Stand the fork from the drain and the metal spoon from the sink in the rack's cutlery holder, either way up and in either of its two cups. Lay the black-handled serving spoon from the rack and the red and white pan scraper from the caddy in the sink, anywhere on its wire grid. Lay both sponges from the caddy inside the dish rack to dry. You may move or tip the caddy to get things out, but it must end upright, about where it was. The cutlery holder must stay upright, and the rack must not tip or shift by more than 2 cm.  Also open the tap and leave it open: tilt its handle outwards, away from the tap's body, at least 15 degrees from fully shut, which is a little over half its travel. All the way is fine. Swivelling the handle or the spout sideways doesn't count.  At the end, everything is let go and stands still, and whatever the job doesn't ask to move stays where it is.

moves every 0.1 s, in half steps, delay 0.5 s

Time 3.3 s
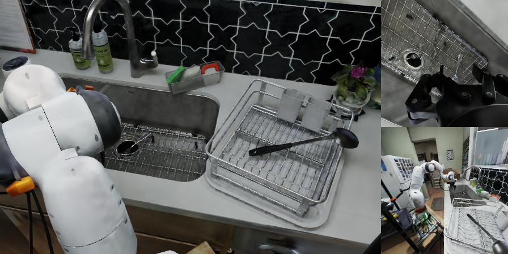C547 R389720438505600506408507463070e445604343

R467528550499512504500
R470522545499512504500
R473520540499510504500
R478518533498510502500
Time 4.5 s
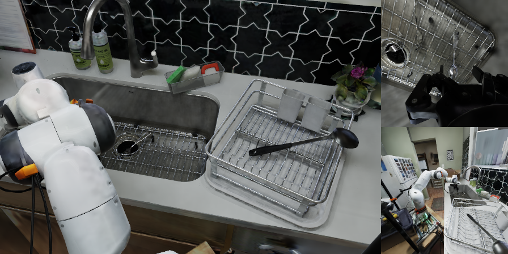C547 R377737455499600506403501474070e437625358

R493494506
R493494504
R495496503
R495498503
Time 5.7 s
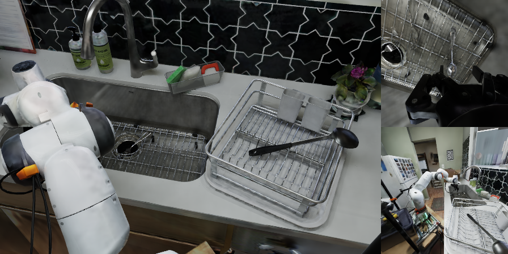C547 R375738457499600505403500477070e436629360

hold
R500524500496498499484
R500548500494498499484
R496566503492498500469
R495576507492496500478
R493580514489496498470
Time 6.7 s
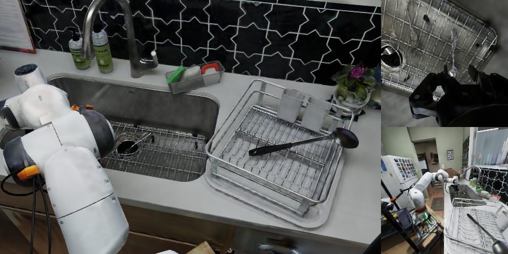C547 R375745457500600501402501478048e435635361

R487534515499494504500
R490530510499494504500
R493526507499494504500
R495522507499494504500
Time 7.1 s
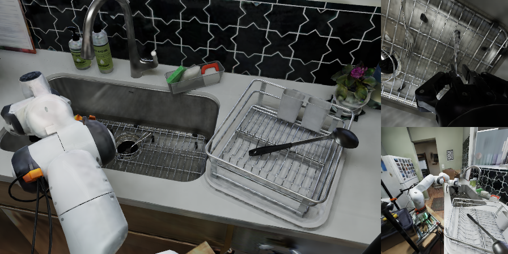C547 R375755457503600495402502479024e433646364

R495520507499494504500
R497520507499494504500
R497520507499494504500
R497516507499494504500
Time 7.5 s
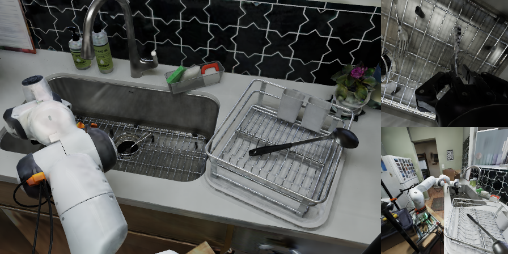C547 R374760458503600495402502478024e432653365

R497510507499494504500
R497504507499494504500
R497502505499494504500
R497500505499494504500
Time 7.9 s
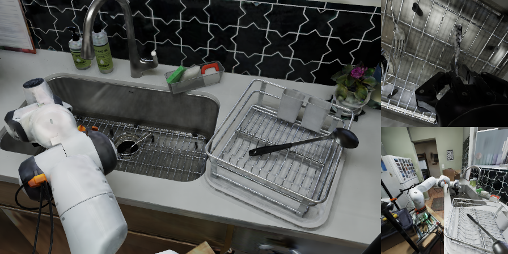C547 R374763458503600495402502478024e432656366

R497502505499494504500
R498502502
hold
hold
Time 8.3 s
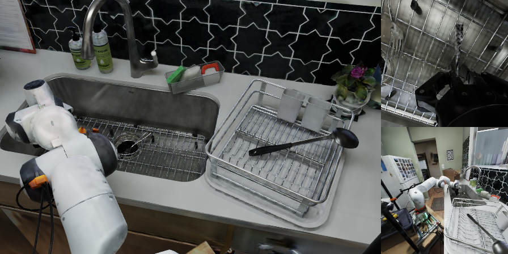C547 R374764459503600495402502478024e432657366

hold
hold
hold
hold
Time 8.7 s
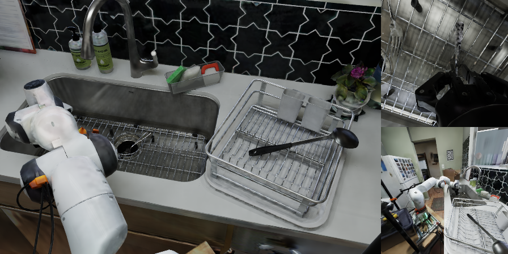C547 R374764459502600495403501476024e432657366

hold
hold
hold
hold
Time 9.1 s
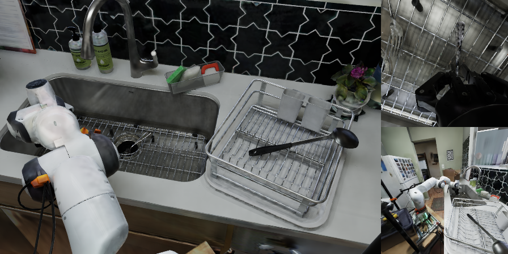C547 R374764459501600494403500475024e433658366

R500500500502502500476
R500500500502502500476
R500500500502502500480
R500500500502502500489
R500500500502502500495
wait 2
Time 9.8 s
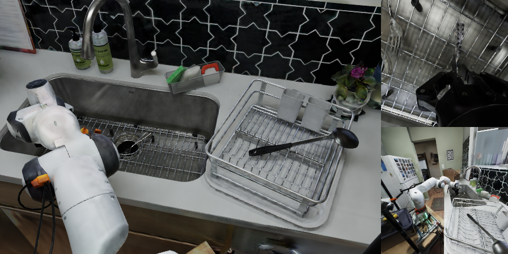C547 R374764459501600494403500475011e433658366

hold
hold
hold
hold
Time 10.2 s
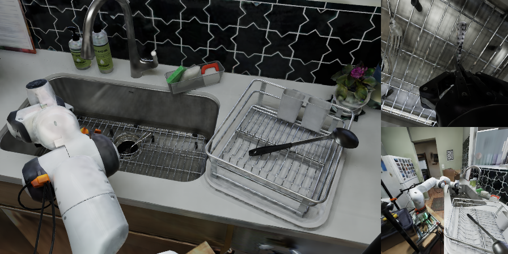C547 R374764459501600494403499475005e433658366

hold
hold
hold
hold
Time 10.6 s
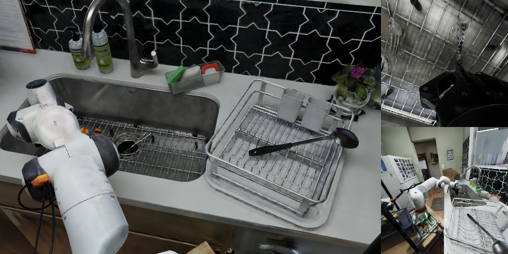C547 R374764459501600495403499476005e433657366

hold
hold
R504460499
R508418498
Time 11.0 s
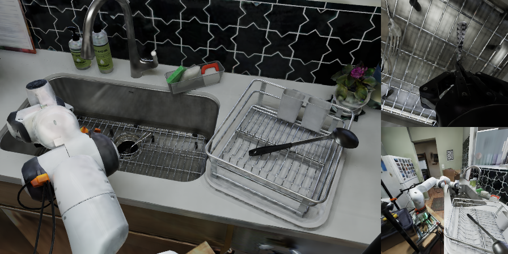C547 R374764459500600495403499477005e433657366

R538384494506502499496
R569360486510504498496
R607364476514506499496
R594402471508506498496
R612416459508506498496
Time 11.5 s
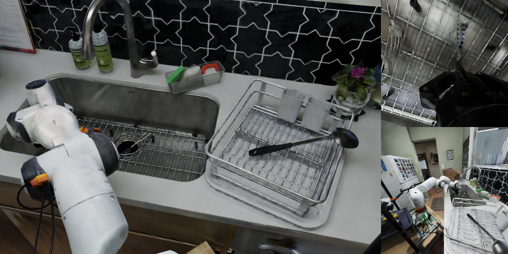C547 R374762459501600495403500476005e433652365

R606438458508504498496
R603444465510502500496
R600444469512502500496
R575452477510500500496
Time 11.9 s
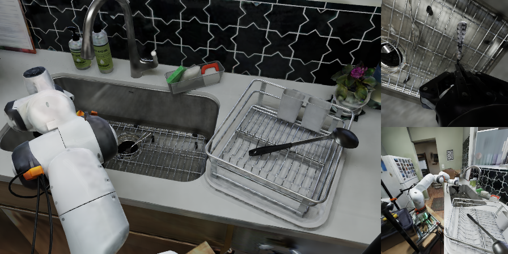C547 R382744461501600502402501480005e437635362

R573452479510498500496
R573452485510498500496
R581450488512498500496
R566456493510496500496
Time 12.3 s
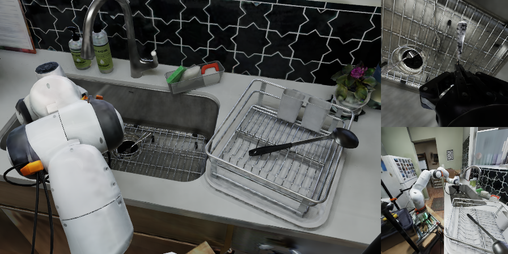C547 R398738457501600507401502484005e443619357

R568454492510496500496
R570450494510494500496
R579448496512494498496
R565452499510492498496
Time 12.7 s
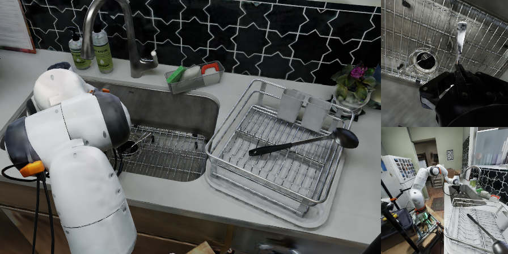C547 R409733455502599511401503488005e448610352

R565450499510492498496
R565446499512492500496
R574442501514494499496
R562448502512494498496
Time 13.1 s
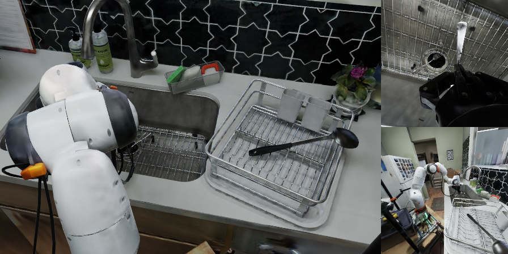C547 R421728454502599516400503491005e453604347

R580434500512494498496
R596420499516494497496
R614402499518496496496
R626390497520496496496
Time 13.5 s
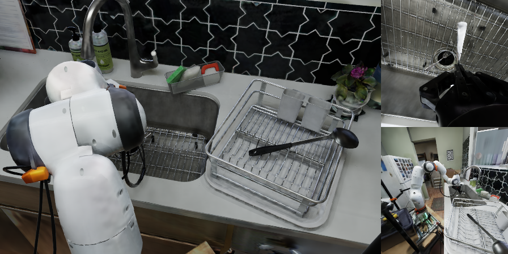C547 R432723453502598520400503494005e457599343

R625382495520496496496
R621378494520496496496
R615376493520496496496
R613374493520498496496
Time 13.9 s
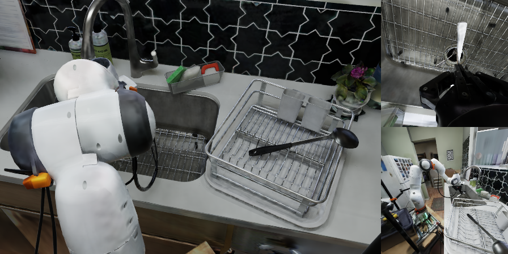C547 R446715452503596526400504497005e462594336

R611374496520498496496
R612374498518498496496
R612376498518496496496
R614378497518496496496
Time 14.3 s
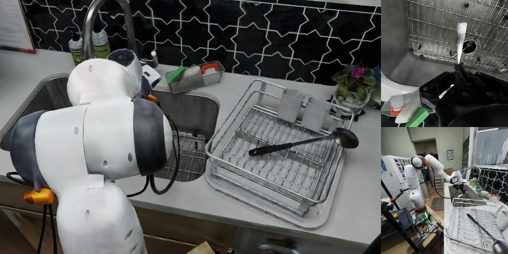C547 R466700451505594535400504502005e469588325

R616382497518498496496
R618384498518498496496
R606400499514496497496
R594414501511496496496
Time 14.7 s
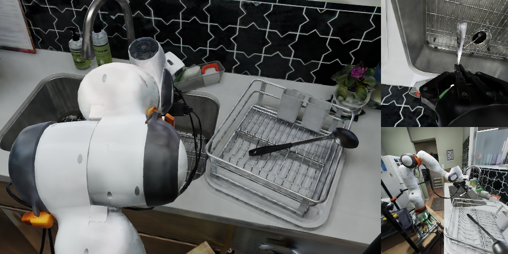C547 R484683450507590543400504507005e474584313

R585424505511494496496
R560438512507494494496
R562442516507494494496
R571440518509494494496
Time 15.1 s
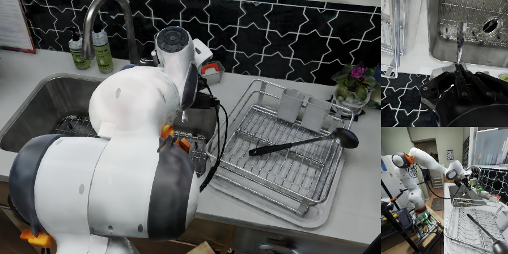C547 R503669448508586551401503511005e478583305

R586436519511494494496
R573440520509494492496
R578442521511494492496
R580444522511494492496
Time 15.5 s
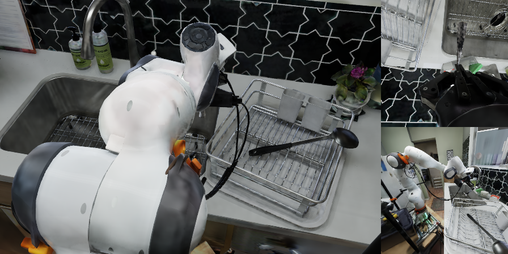C547 R514663445509583555401502513005e480582301

R590444522513496491496
R577450525511496492496
R581454528510496490496
R584458532510496490496
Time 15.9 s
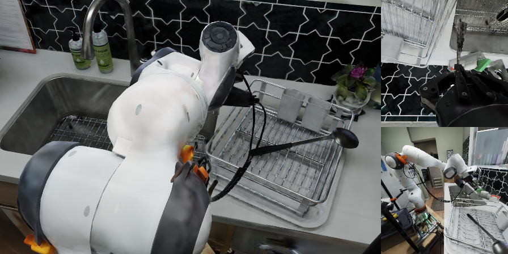C547 R525659444509581557401501515005e481582300

R597460533512496489496
R581462537510494488496
R585464538509494486496
R588464539509496486496
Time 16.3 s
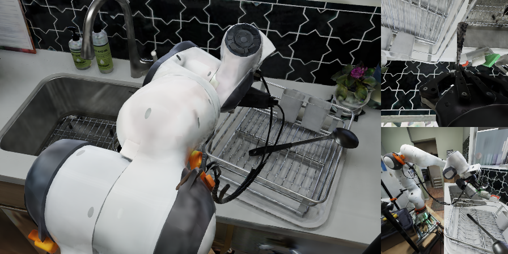C547 R537655442510579561402499517005e482583300

R598466539511496485496
R583466538509496486496
R586468540509496486496
R588468539509496486496
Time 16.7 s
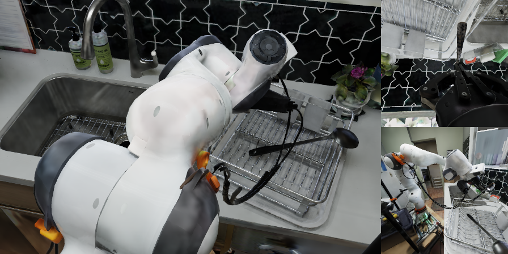C547 R549654441511576564402498519005e484583302

R598470539511496485496
R581470539507494486496
R585470538507494486496
R590470539507494486496
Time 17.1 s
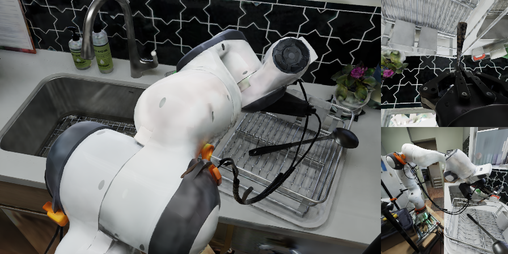C547 R561654440513573568403497522005e484584307

R597470537509494486496
R585472538507492486496
R577470537507492484496
R566468542505492485496
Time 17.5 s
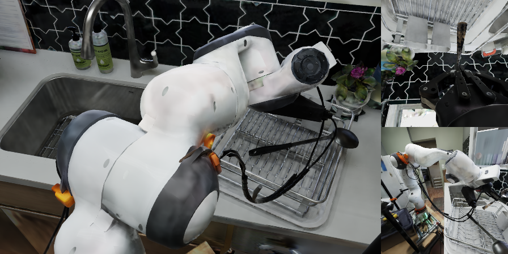C547 R573654440517569571403497526005e485585313

R557466541505492487496
R550468543505492487496
R543468540505490487496
R535470542504490489496
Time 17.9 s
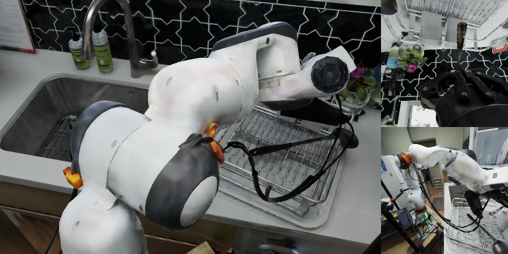C547 R585653439520565573404498529005e486587319

R531470541504490489496
R527470541504488489496
R527472541504488489496
R526472540504488489496
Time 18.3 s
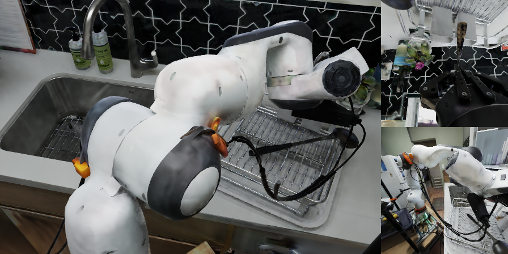C547 R592652439523563574405499531005e487588323

R522474540504488489496
R515474542502488489496
R508474541502488489496
R504474542502488489496
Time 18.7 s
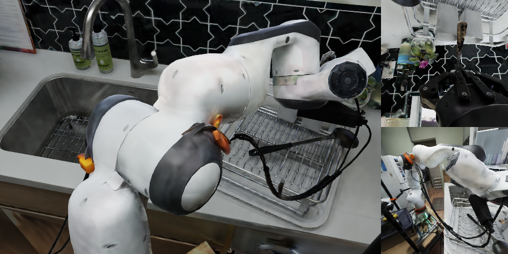C547 R596652439524562575405498532005e488589325

R504474542502488489496
R504474542502488489496
R506476538502490491496
R506478529502492491496
